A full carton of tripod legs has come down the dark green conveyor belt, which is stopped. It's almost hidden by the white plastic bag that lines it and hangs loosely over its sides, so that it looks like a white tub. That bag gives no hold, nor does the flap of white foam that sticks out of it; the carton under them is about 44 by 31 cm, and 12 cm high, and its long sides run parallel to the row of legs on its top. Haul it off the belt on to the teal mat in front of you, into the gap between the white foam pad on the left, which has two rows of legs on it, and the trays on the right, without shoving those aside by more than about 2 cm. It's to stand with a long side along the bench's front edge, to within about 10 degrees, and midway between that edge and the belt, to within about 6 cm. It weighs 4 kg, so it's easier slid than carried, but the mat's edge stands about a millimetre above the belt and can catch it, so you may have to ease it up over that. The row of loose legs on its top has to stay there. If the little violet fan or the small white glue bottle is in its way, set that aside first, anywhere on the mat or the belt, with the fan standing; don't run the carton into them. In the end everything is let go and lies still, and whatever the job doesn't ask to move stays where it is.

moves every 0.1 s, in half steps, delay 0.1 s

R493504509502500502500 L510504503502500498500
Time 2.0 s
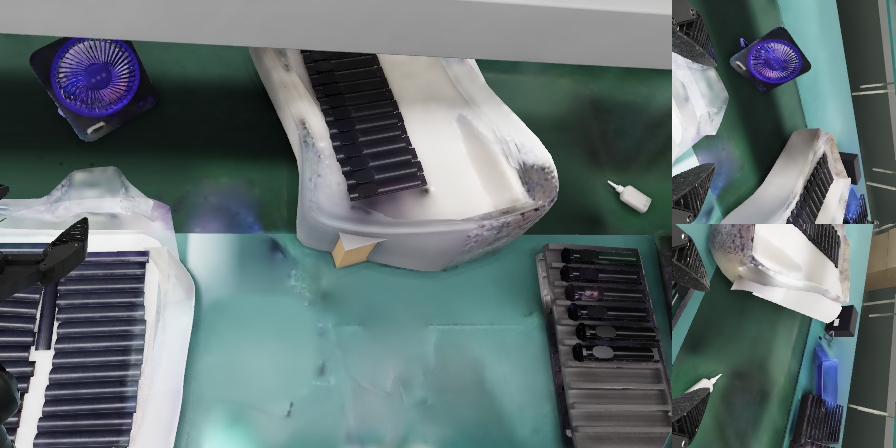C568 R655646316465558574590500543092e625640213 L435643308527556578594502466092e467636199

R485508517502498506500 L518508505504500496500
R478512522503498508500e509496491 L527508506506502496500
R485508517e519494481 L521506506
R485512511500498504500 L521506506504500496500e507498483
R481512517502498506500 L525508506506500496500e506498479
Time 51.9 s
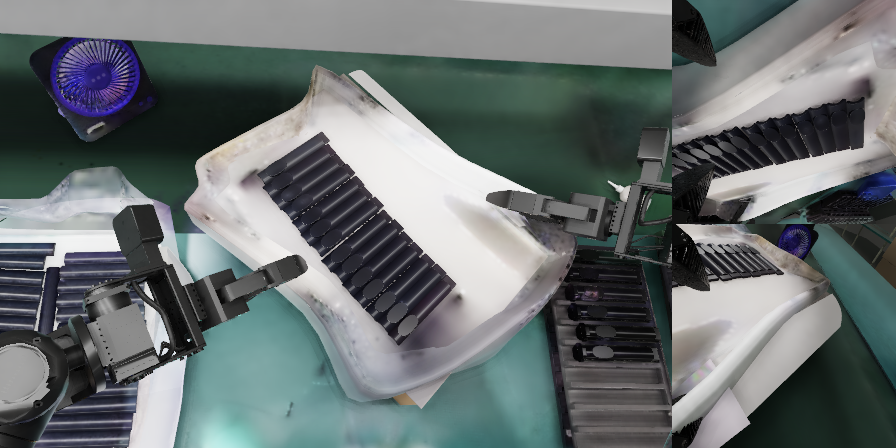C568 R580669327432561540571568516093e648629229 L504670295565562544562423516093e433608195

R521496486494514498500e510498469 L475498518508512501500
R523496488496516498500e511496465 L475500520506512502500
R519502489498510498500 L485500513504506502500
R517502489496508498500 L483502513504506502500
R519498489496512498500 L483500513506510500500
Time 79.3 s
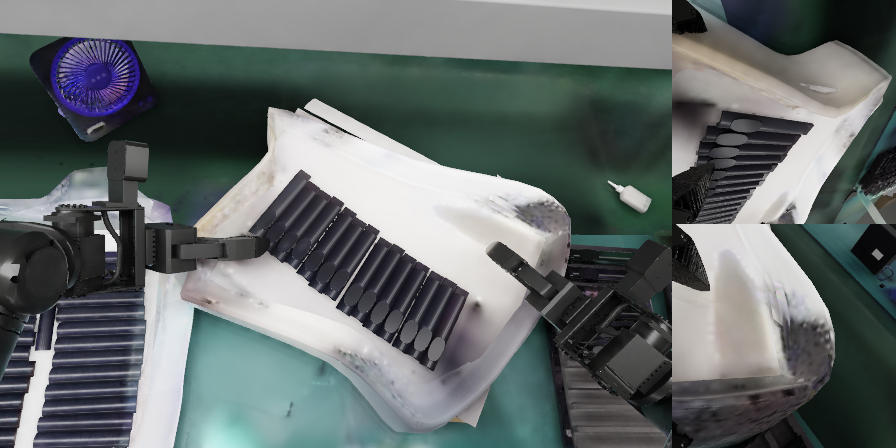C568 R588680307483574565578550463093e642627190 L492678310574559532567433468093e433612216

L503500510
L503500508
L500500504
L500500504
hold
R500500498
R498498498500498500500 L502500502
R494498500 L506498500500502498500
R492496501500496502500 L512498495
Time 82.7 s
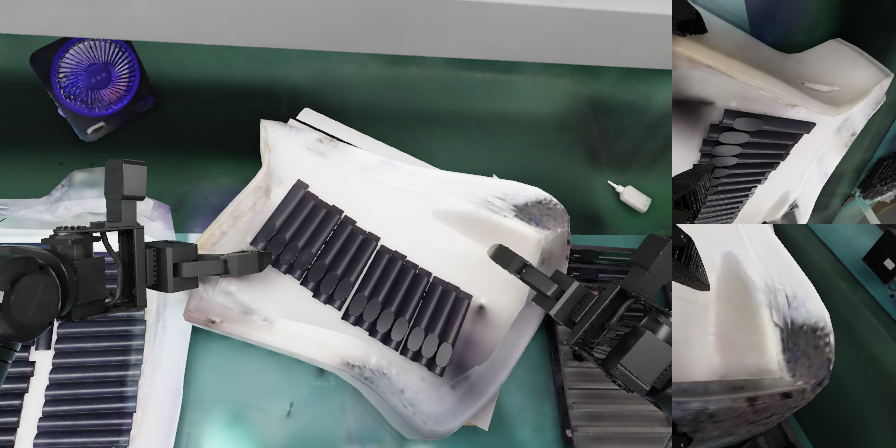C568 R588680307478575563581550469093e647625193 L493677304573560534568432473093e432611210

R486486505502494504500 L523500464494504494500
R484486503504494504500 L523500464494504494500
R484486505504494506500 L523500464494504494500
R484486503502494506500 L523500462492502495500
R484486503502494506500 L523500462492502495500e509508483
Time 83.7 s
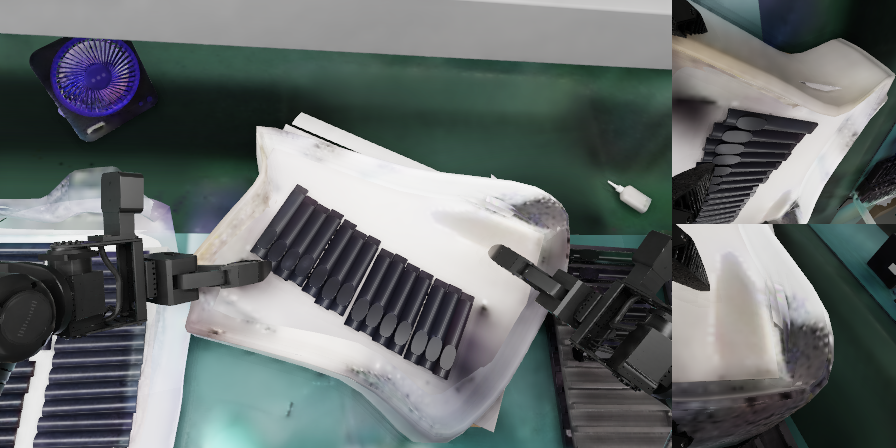C568 R588680306476575562582550472093e649624194 L493677301572560535569432476093e432611206

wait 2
R500500498 L500500498
R498500500 L504500498
R494500500 L508500495500502498500
R490496501500498502500 L513500491498504496500
R486494501502498504500 L519498487498504494500
R486492503 L521498484498504494500
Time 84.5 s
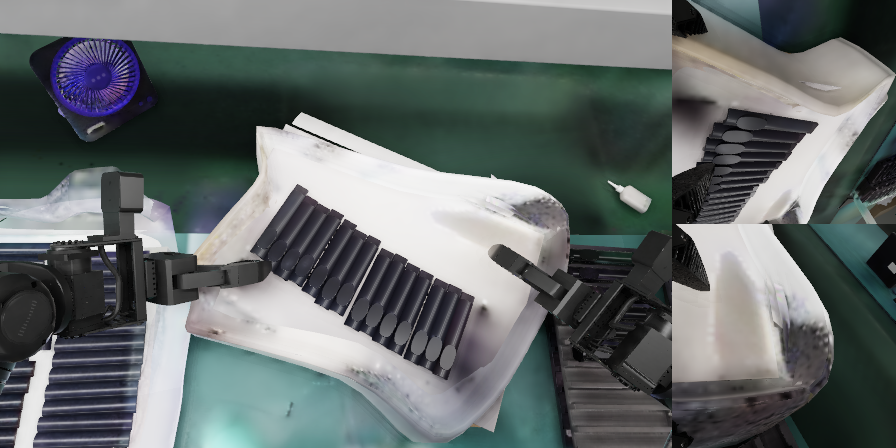C568 R588680307476575562582549472093e649625194 L493677301572560535569432475093e432611206

R488490505 L525498482498506494500
R488490505 L525498480498506494500
R488490505 L524498478496504494500
R488490505502498504500 L524498476496504494500
R488488505502496504500 L524498472496504494500
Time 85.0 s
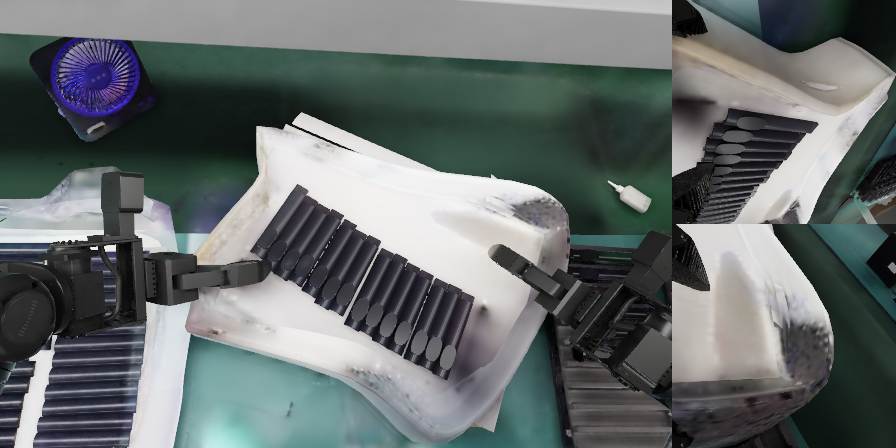C568 R588680307476575562582549472093e649625194 L493677301572560535569432475093e432611206

R486488505502496506500 L526498466494504494500
R486488505502494506500 L525498462494504494500
R486488505504494504500 L525498460494504494500
R484488505504494504500 L525498460494504494500
R484488503502494506500 L525500462492504495500
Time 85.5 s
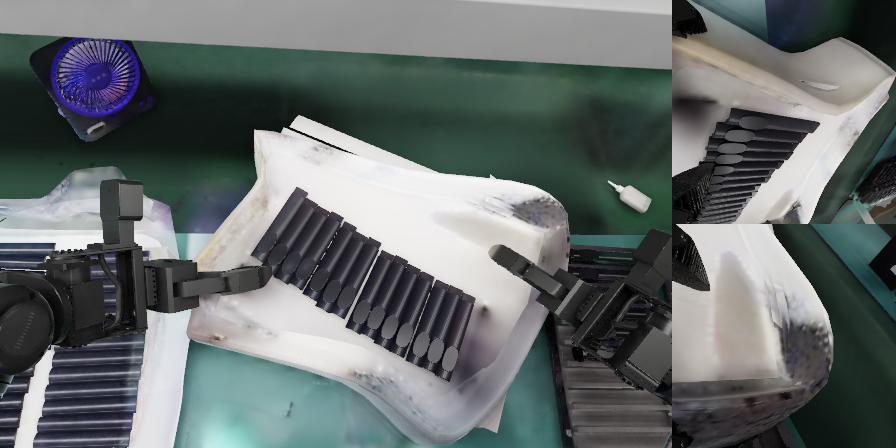C568 R588680307475575562583549473093e650624194 L493677298571561536570432476093e432610203

R484488503502494506500 L525500460492504495500
R484488503502494506500 L525500458494504494500
R482488503502494506500 L527500458494504494500
R482488501502494506500 L527502458492504495500
R482488501502494506500 L527500458492504495500
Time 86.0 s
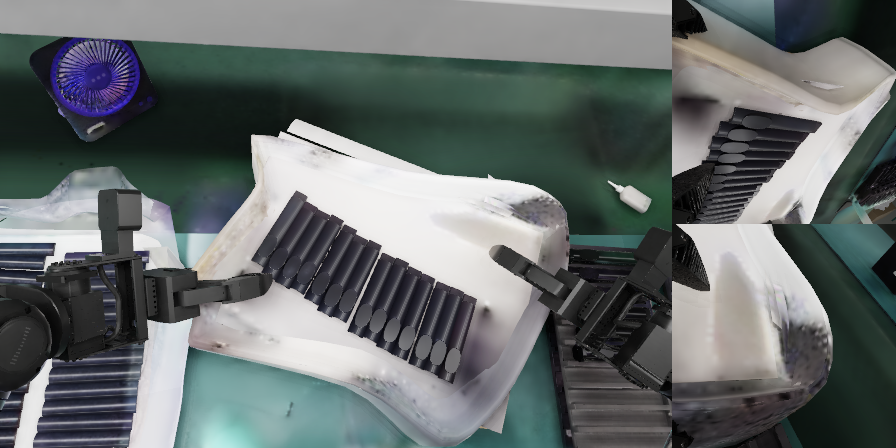C568 R588679307473575561583550476093e651623195 L493676296570561537570432478093e432610200

R480488501502494506500 L527500456492504495500
R480488501502494506500 L527502456491506493500
R480488501502494506500 L527502456491506493500
R480488499502494506500 L527502454492504495500
R478488500500494506500 L526502452492504495500
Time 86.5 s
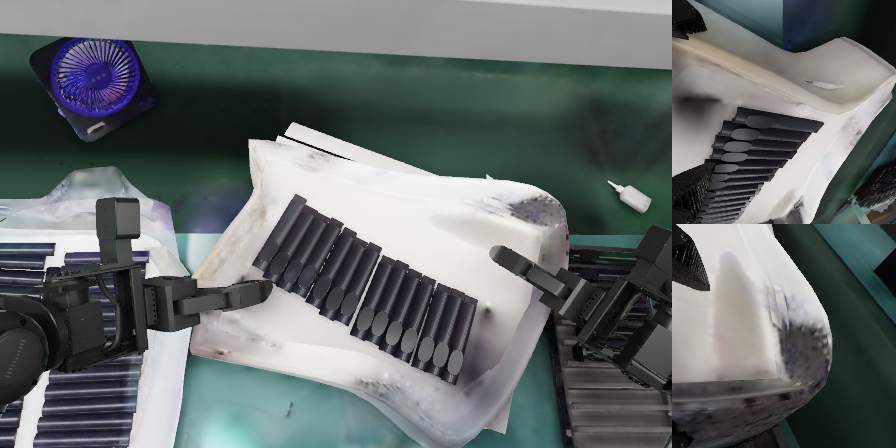C568 R588679307472575561584549477093e652623196 L493676293570561537571432480093e433609197

R478488500500492506500 L528502452490506495500
R478488500502492506500 L529504454490506495500
R476488498503492508500 L529504454492504495500
R476488498503492508500 L528502452491504493500
R476488498501492508500 L528502450491504493500
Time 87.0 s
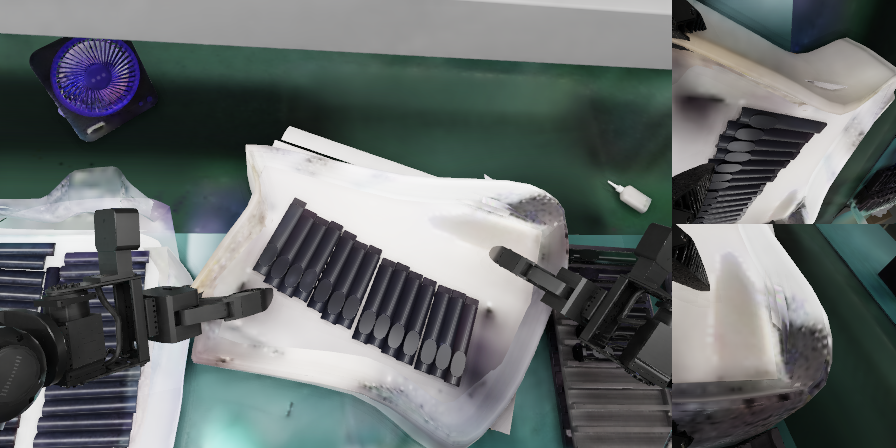C568 R588679307471575560585549480093e654622197 L493676290568562538571432482093e434609194

R476488496500492506500 L528504450490506495500
R500500500500500500500 L500500500500500500500
R500500500500500500500 L500500500
R503500508 L501500508
R503500508 L501500508
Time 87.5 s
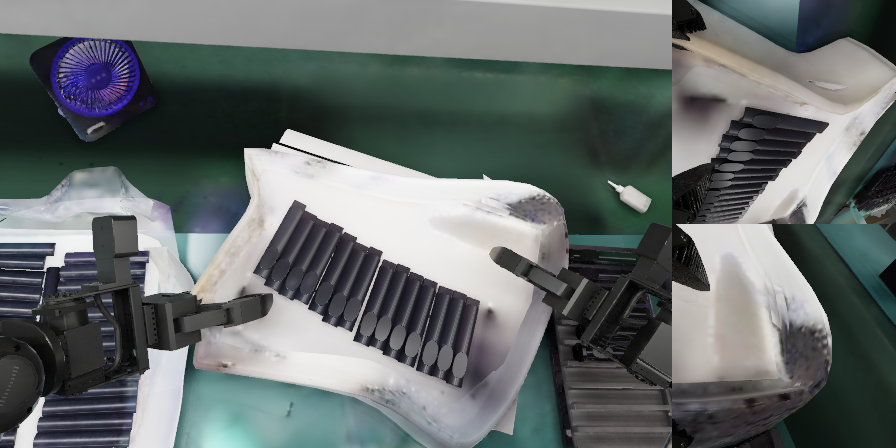C568 R588679307470575559585549481093e654622197 L494676289569562538571432483093e434609192

R509498513 L500500506
R516500523
R513498519e505500514
R511500507
R508502501
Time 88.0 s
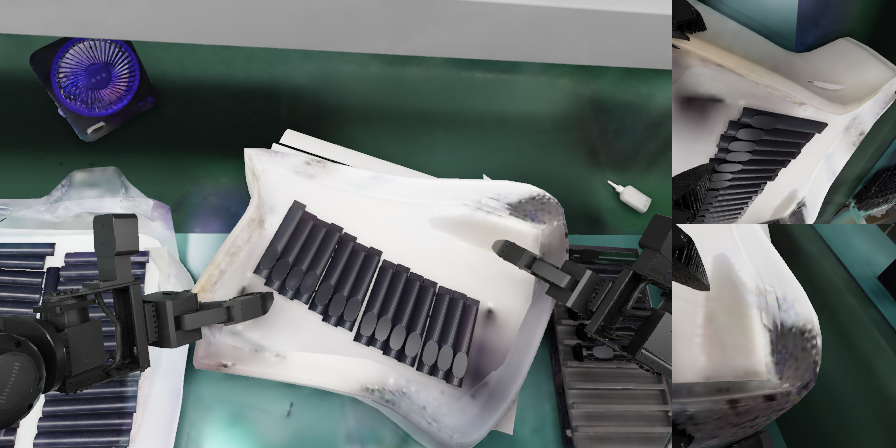C568 R589679309469574559585550482093e655622199 L494676289569562538571432483093e434609192

R508504501
R510508501 L498504504
R514510501 L496510504498500500500
R510512499 L496514502
R508514499 L498516500
R500508500 L502512496500502502500
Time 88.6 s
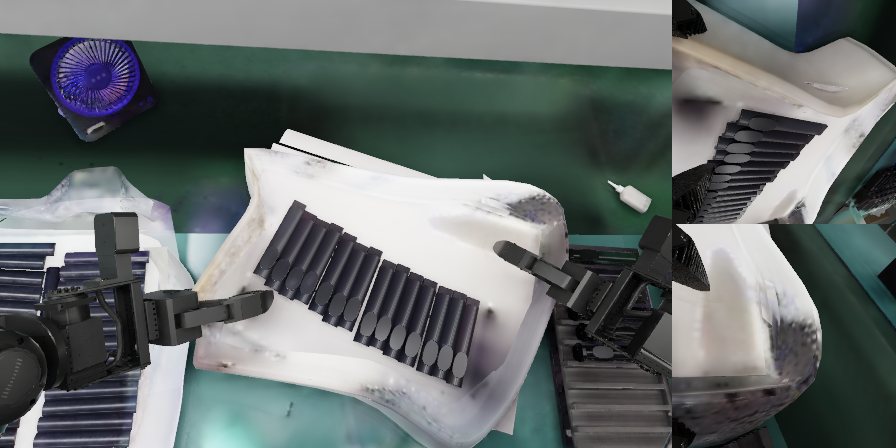C568 R590680309469574559585550482093e655622199 L494677290569562538570431483093e434609193

R496502502 L506506494
R492496505500502502500 L511502491498504498500
R490494503502500504500 L517500487498504496500
R494494502 L519500487498504496500
R494492502 L521500484498504496500
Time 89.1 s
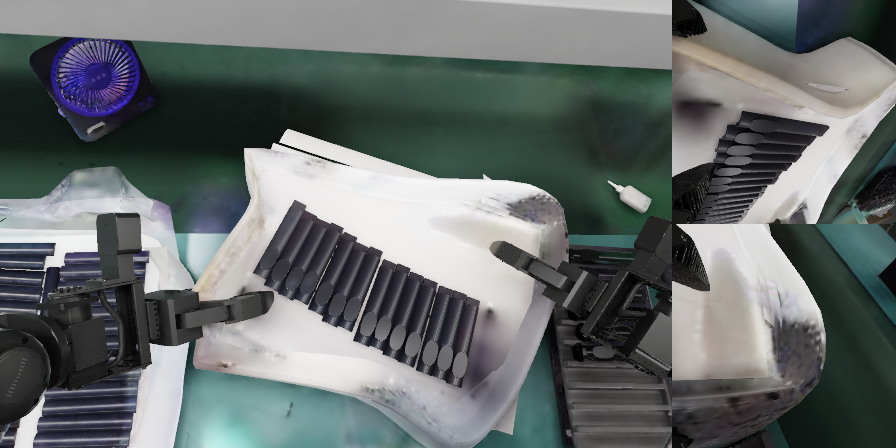C568 R589680309469574559585550481093e654623199 L494678290569562537571432483093e434609194

R494492504 L523500482496506494500
R494490504502502502500 L525498480496506494500
R492490505 L524498478496506494500
R492490505 L524500476496504494500
R490490505502498504500 L526500474496504494500
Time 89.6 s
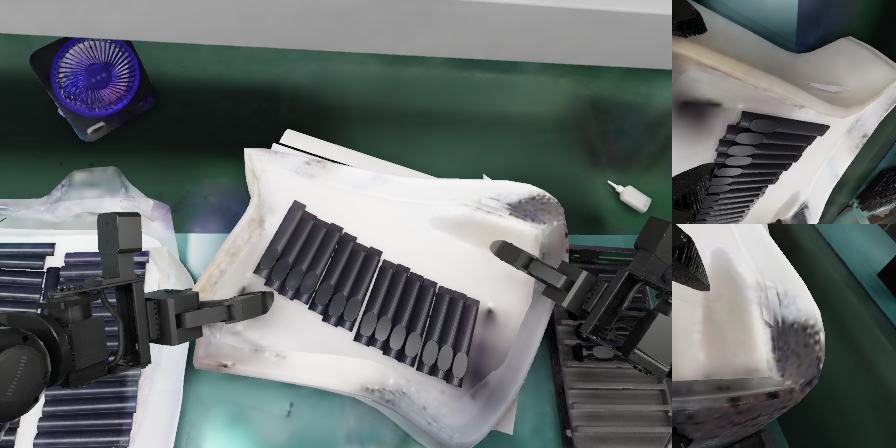C568 R589680309470574560584550481093e654623199 L494678290569562537571432482093e434609194

R490490505 L526500470494504494500
R490490503502496504500 L525500464494504494500
R488490503502496504500 L527500460494504494500
R488490503502496504500 L527500458492504495500
R486490501502494504500 L527500458492504495500
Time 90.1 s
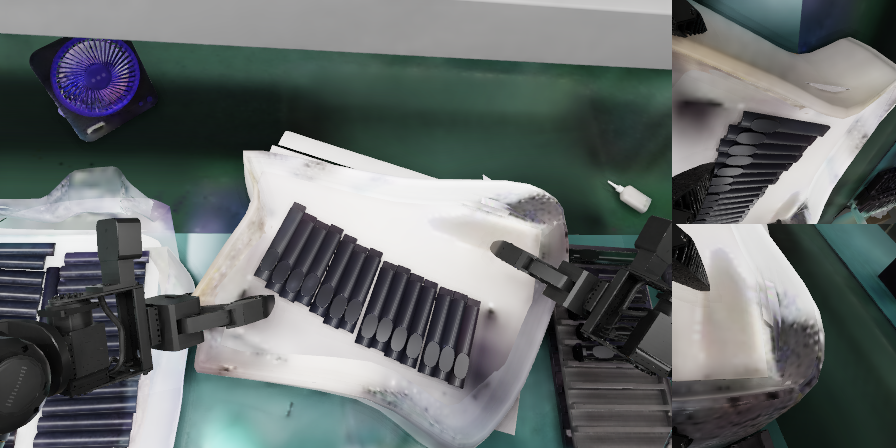C568 R589680310469574559585550482093e655622199 L494678288568562538571432484093e434609192

R486490501500494504500 L527500456492506495500
R484490501500494506500 L527500456492506495500
R484490501502494506500 L525500456492504495500
R500500500500500500500 L500500500500500500500
L500500500
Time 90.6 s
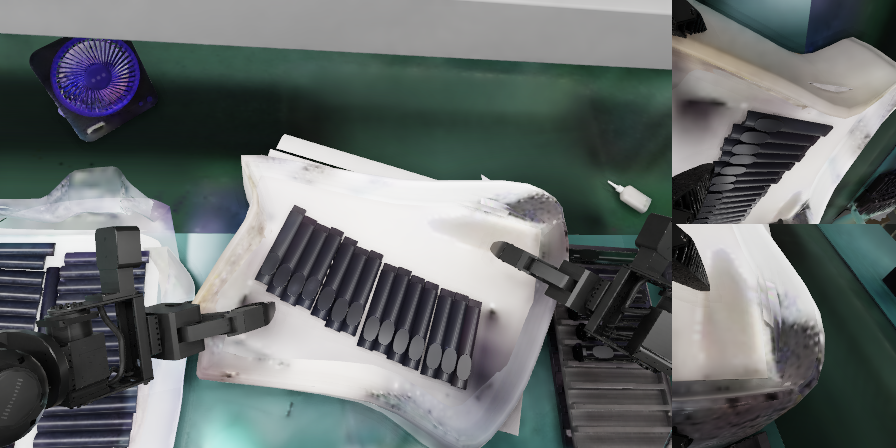C568 R589680309467574558585550484093e656622200 L494677286568563538571431485093e435608189

R506500504
R506500504
R506500504
R504502502
R504502502
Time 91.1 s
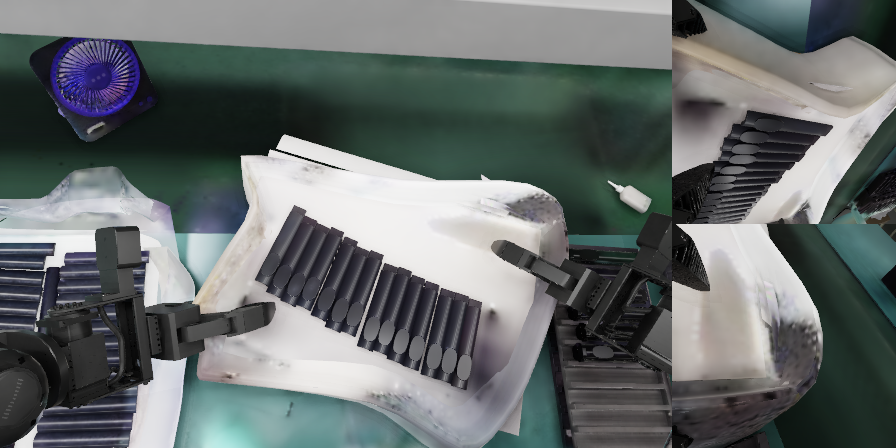C568 R589680310467574558585550484093e656622201 L494677286568562538571431485093e435609189

R504502500
hold
hold
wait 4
R496498500 L504500496
R494496500500498502500 L508498495498502498500
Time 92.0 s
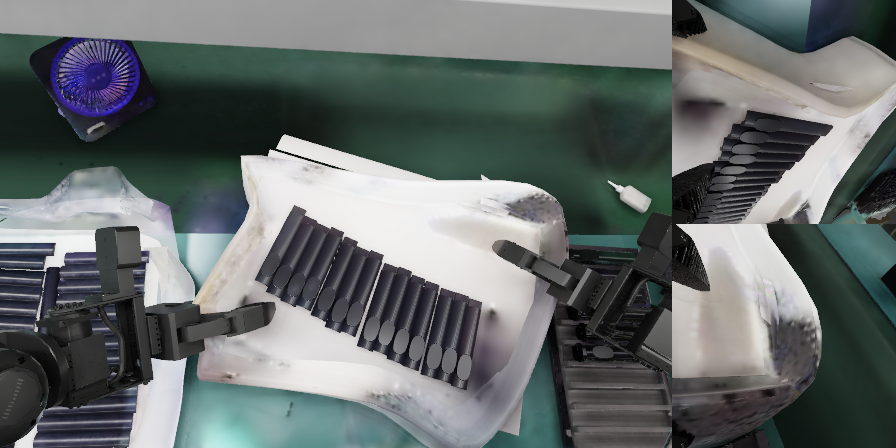C568 R590680310468574558585550483093e656622201 L494677286568562538571431485093e435609189

R488494501 L513498491
R486492503502498504500 L519496489498504496500
R488490505 L523494484498506494500
R488488505 L525494482498506494500
R488488505 L525494480498506494500
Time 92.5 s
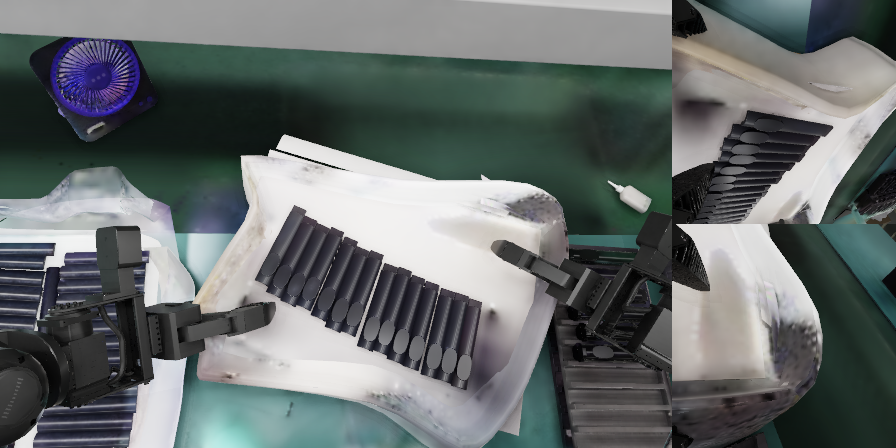C568 R589680310467574558585550484093e656622201 L494677286568563538571432485093e435609189

R488488505 L526494478498506494500
R486488505 L526494476496504494500
R486488505 L526494472495504492500
R484488503502498506500 L526494470495504492500
R484488503502496506500 L526496468496506494500
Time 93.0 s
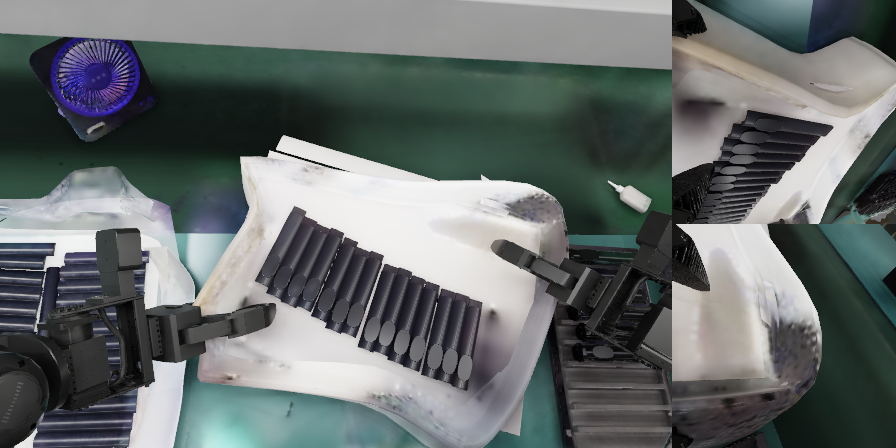C568 R590680310467574558585550484093e656622201 L495677285568563538571431486093e435608188

R482488503502496506500 L526496468494506494500
R482488503502496506500 L526496468494504494500
R482488501502496506500 L526496468494504494500
R480486501502496506500 L526498468496506494500
R480486501500496506500 L524498466496506494500
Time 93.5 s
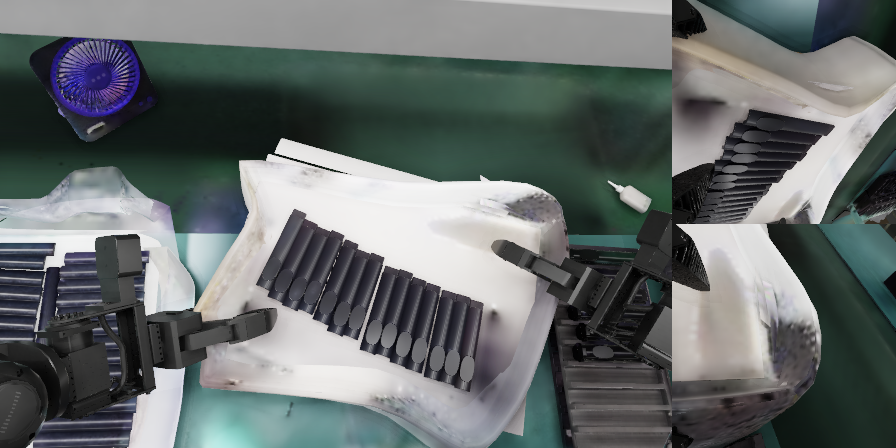C568 R590680310466574558585550486093e657621202 L495677283568563538572431487093e436608187

R478488502500496506500 L524498466494504494500
R478488500502496506500 L524498466494504494500
R478486500502496506500 L524500466494506496500
R476486500500496506500 L524500466494506496500
R476486500500496506500 L524500466494504496500
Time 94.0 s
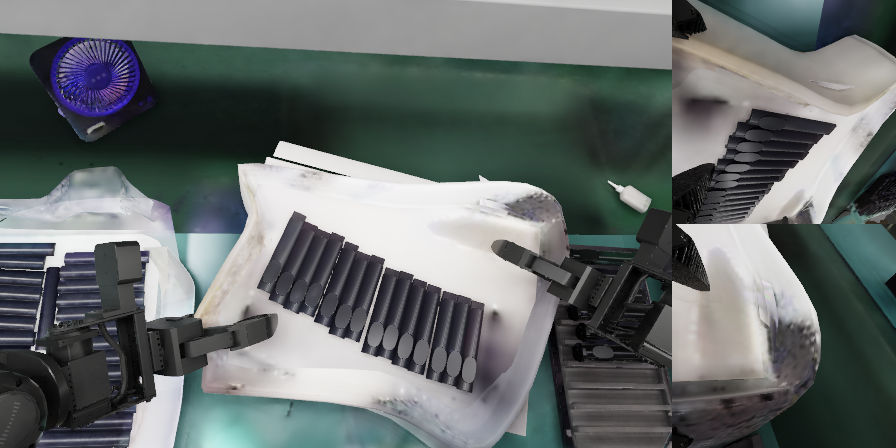C568 R590680310466575557586549487093e657621202 L495677281567563538572431487093e436608185

R476486500503496508500 L524500466494504494500
R474486498503496508500 L524500466494504494500
R474486498503496508500 L523500464492506495500
R474486498501494508500 L523500464492506495500
R472486498501494508500 L523500464494506494500
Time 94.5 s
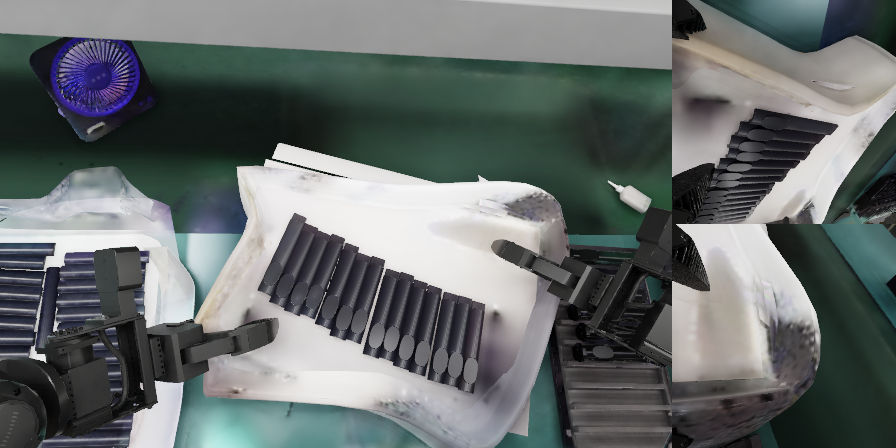C568 R590680310466575557586549487093e657621203 L496676280567564539572431489093e437607183

R472486498501494508500 L523502464494504496500
R472486496503494508500 L523502464494504496500
R470486496503494508500 L523500464494504494500
R470486496501494508500 L523500464492504495500
R470486496501494508500 L523502464492504495500
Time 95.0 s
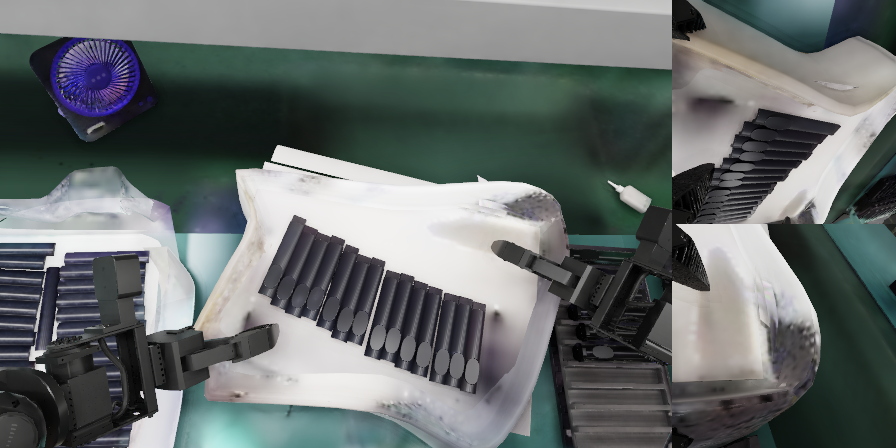C568 R590680310465575556587549489093e658621203 L496676278566564539572431490093e438607180

R469486494501494508500 L523502464494506494500
R467486494501494510500 L525502462494506494500
R467486494501494510500 L525502462494504496500
R467486494501494510500 L525502462492504497500
R500500500500500500500 L500500500500500500500
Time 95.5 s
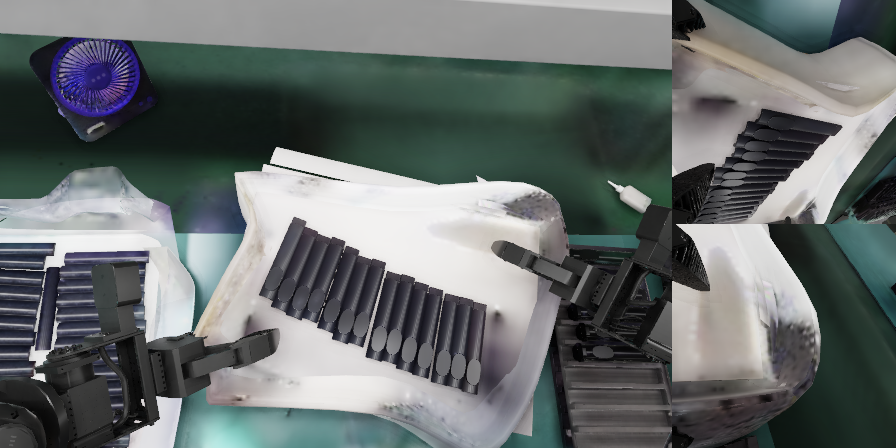C568 R590680310464575556587549490093e658620204 L496676276565564540572432491093e439606178

R500500500500500500500 L500500500
R504498504
R506498504
R504500504
hold
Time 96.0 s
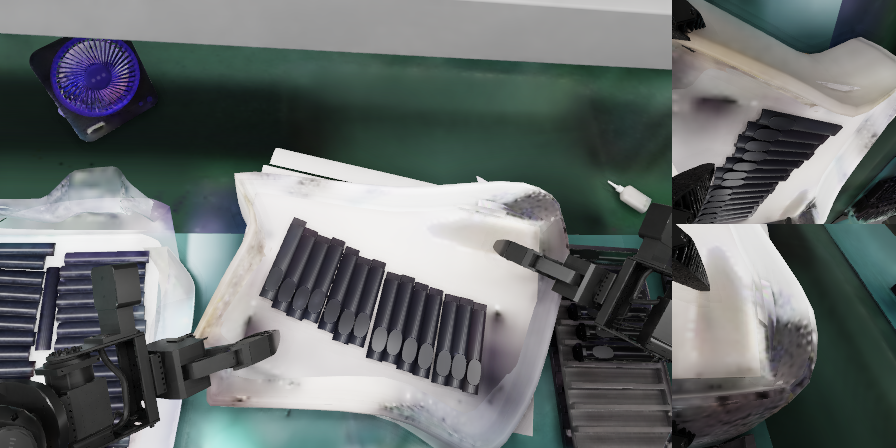C568 R591680311464575556587549491093e659620204 L496676276566564540572431491093e439606178

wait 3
R500500500 L500504498
L496506498
R500502500 L498508498
L500512498
R494500500 L504510496
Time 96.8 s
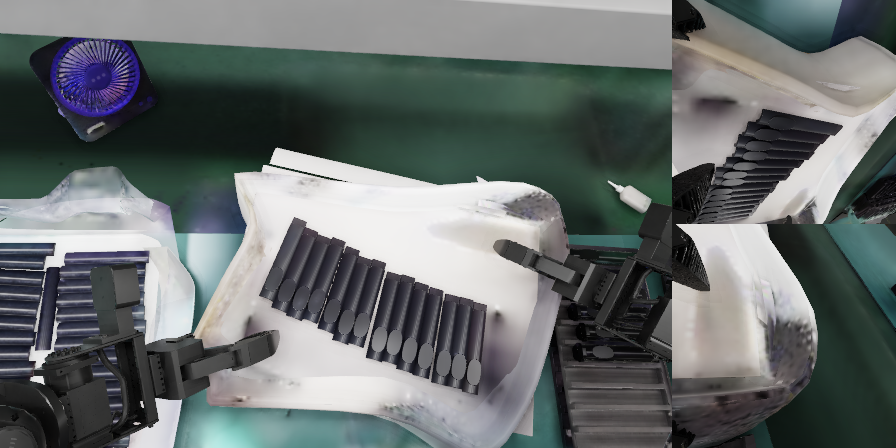C568 R590680311464575556587549491093e659620204 L496676276566563540572431491093e439607178

R490498501500502502500 L508506493498502500500
R486496499500500504500 L513502491
R484492499 L519500489498504498500
R484490499500498506500 L521498486498506496500
R484490501502498506500 L523498484498506494500
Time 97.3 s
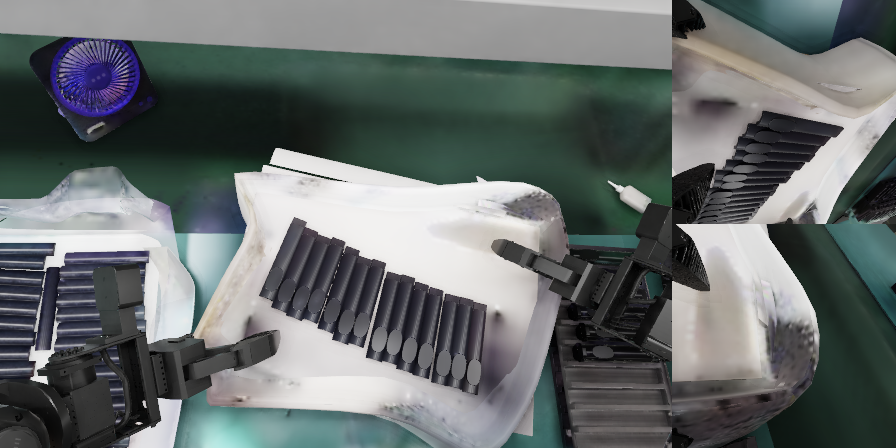C568 R590680311464575556587549490093e658621204 L496677276565564540573432491093e439607178

R482488501502498506500 L525496482498506494500
R482488501 L527496482495506492500
R480488501502500506500 L527496480495506492500
R480488499502498506500 L528496478495506492500
R478488500500498506500 L528496474496506494500
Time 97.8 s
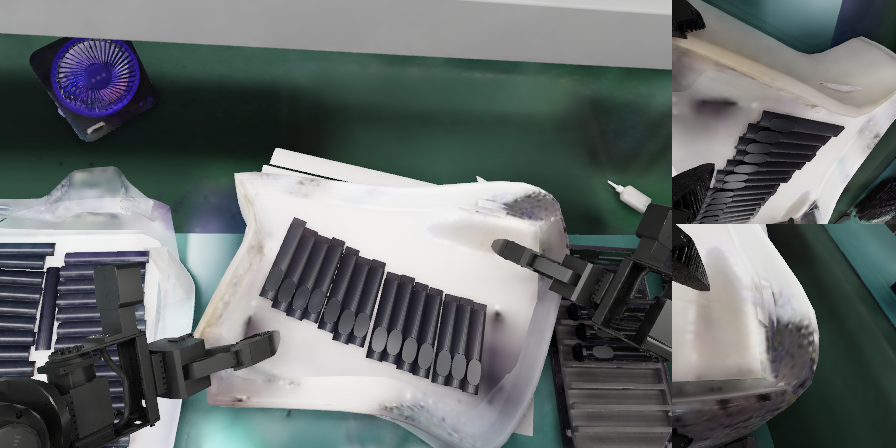C568 R590680311464575556586549489093e658621204 L496677276566564539572432490093e439607178

R478486500500496506500 L528496470496504494500
R476486498503496508500 L530496468495504492500
R474486498503496508500 L530496466493506492500
R474486496501494508500 L529496464494506494500
R474486496501494508500 L529496464494506494500
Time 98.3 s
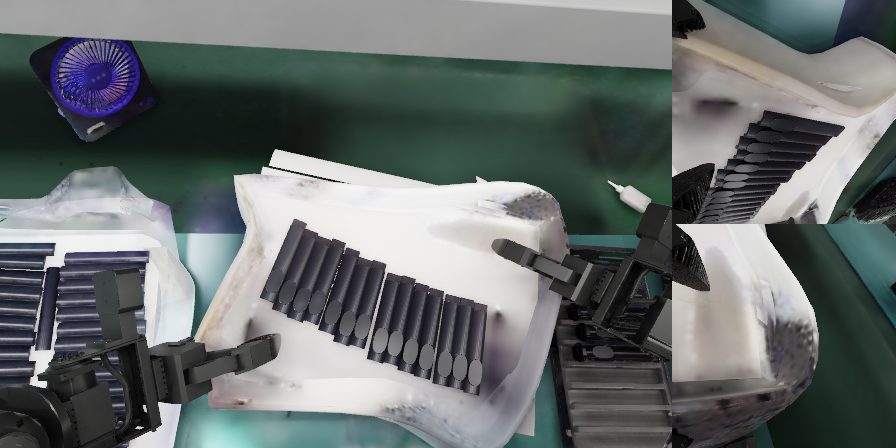C568 R590680311464575556586549490093e658621205 L496677274565564540573432491093e440606177

R472486496501494508500 L527496464494506494500
R472486496501494508500 L527498464494506494500
R469486494501494508500 L527498464494504494500
R469486494501494508500 L525498464494504494500
R467486494501494508500 L525498464494506494500
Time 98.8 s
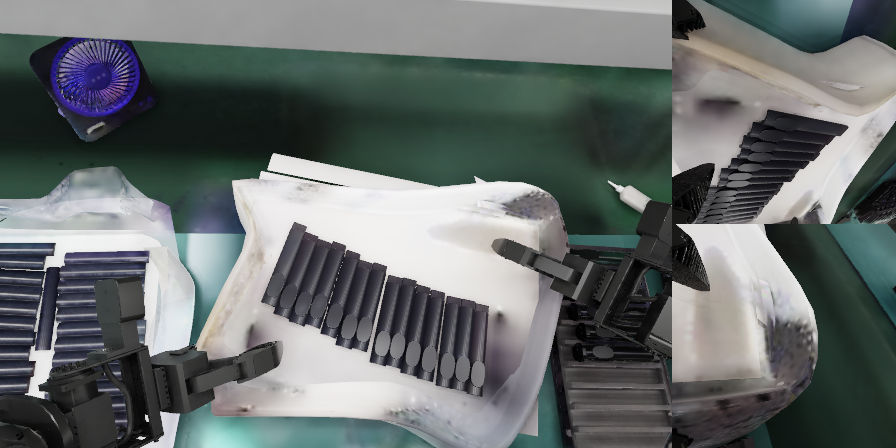C568 R590680311463575555587549491093e659620205 L497677272565565540573432492093e441605174

R467486492501494510500 L525498464494506494500
R467486492501494510500 L525498464494506494500
R465486491501494510500 L525498464494504494500
R465486491501492510500 L525498464494504494500
R463486491501492510500 L525500464494504494500
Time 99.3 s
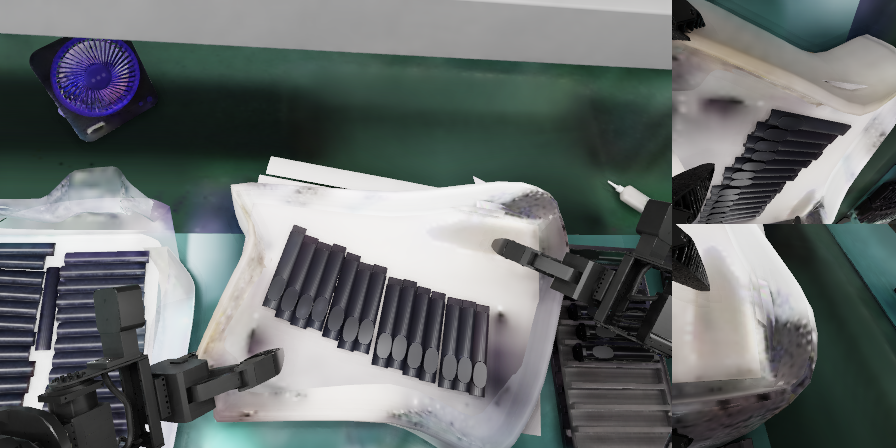C568 R590680311463575554587549492093e659620206 L497676270565565540573432493093e442604172

R463486489501492510500 L525500464494504494500
R463486489501492510500 L525500464494504494500
R461486487501492510500 L525500464494506494500
R461486487501492510500 L525500462494506494500
R461486487501490510500 L525500462492504495500
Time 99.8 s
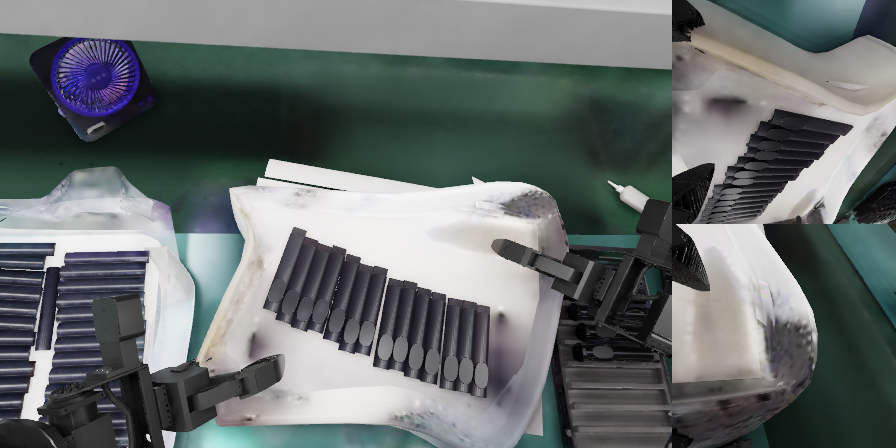C568 R590680311462575554587549493093e660620206 L498676267564565541573432495093e443603170

R459486485501490510500 L525500462492504495500
R459486485499490510500 L525500462494504494500
R459486485499490510500 L527500462494504494500
R459486485499492510500 L527500464494504494500
R457486485499492510500 L527500464492506495500
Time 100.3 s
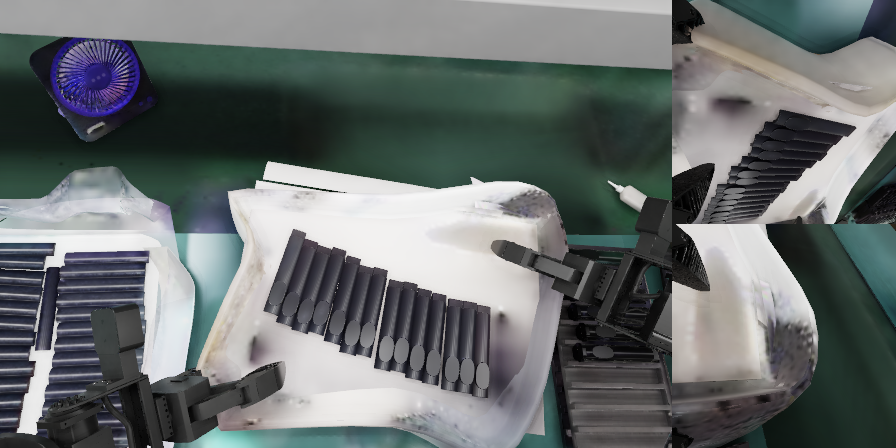C568 R589680311461575553587548495093e660619207 L498676265563565541573432496093e445602167

R457486483499490510500 L527500462492506495500
R457486483499490512500 L527500462492506495500
R457486483499490512500 L527500462494504494500
R454486481499492512500 L527500462493504492500
R454486481499492512500 L527498462493504492500
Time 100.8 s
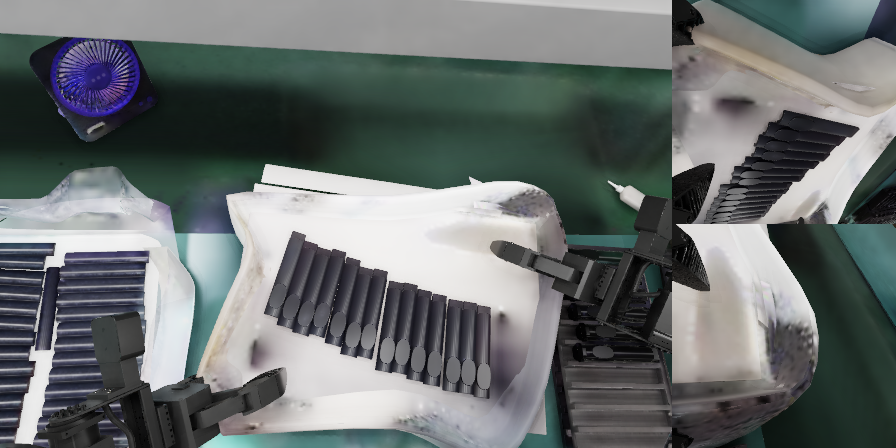C568 R589680311460575552588548497093e661619208 L498676263563566541573432498093e446601165

R454486481499490512500 L527498462492504495500
R452486479499490512500 L527500462492504495500
R452488479499490512500 L527498464493506492500
R452488479499490512500 L527498464493506492500
R452486478499488512500 L529498462494504494500
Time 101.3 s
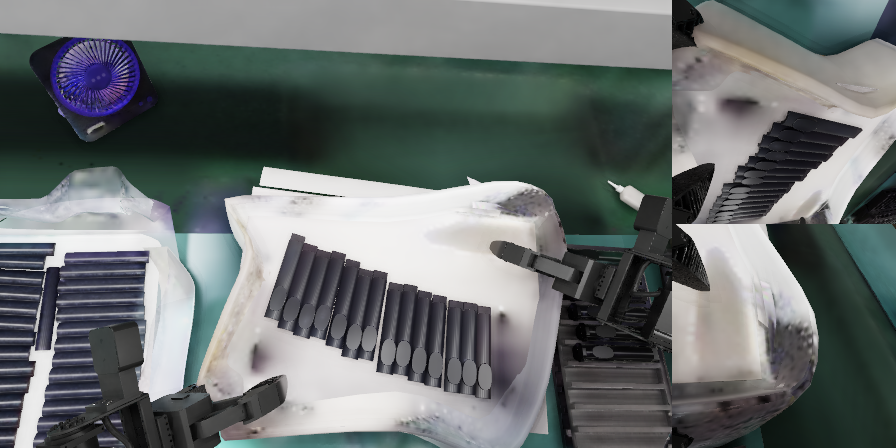C568 R589680311460575552588548498093e661619209 L499676261562566542573431499093e448600162

R450488478499488510500 L529498462494504494500
R450488476499490510500 L529498464494504494500
R452488478499490512500 L528500468493506492500
R452488476497490512500 L528500468493506492500
R450488476497490512500 L528498466493504492500
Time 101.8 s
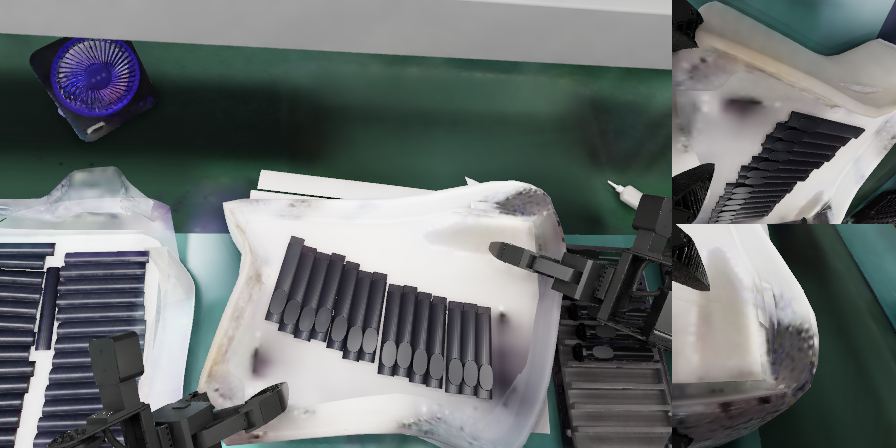C568 R588680311459575552588547500093e661619209 L499676259562566542573432501093e450599160

R450486476497490512500 L528498466491504493500
R450486476497490512500 L530500466492506495500
R500500500500500500500 L500500500500500500500
R500500500500500500500 L500500500
R504498504 L501500508
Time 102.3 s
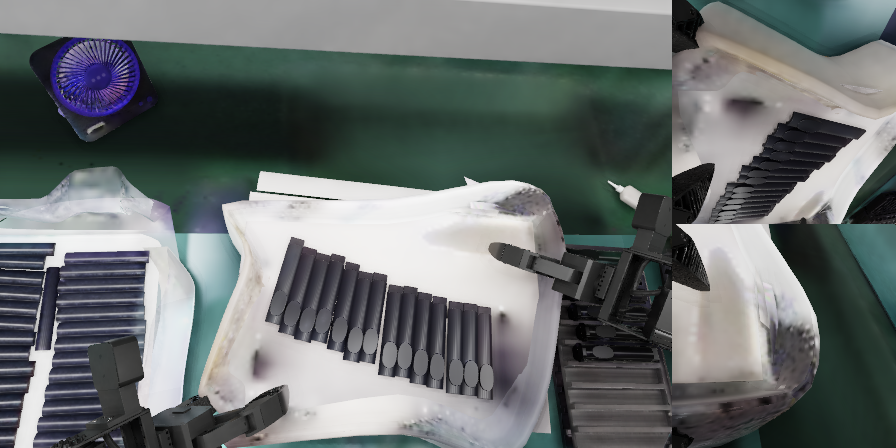C568 R588680311459575551588547501093e662618210 L499676258561566542573431502093e450598159

R504498504 L501500508
R502500504 L500500506e492502507
R500500500 L500500504
hold
hold
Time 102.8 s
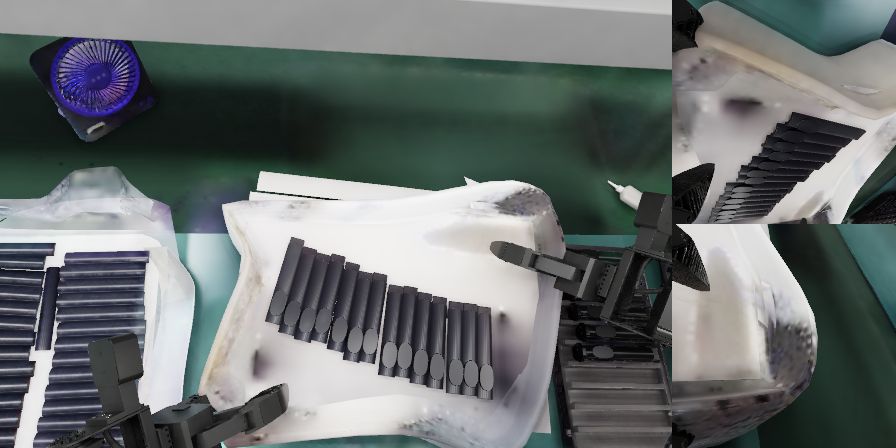C568 R588679311458575551588548501093e662618210 L499676258562566542573431502093e450599160

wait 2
L500502504
R498500500 L500502502
R494498500 L504502502
R492498499500500502500 L508502499500502500500
R486494499500500504500 L514500497500504498500
R482492497500498506500 L520496495500506496500
